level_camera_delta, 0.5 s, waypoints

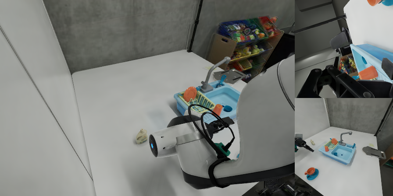R 324 473 370, 88 23 41, -33 93 18, 84. Camera 640, 1 66 75, 100 -2 0

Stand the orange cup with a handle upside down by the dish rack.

R542529450402477455501
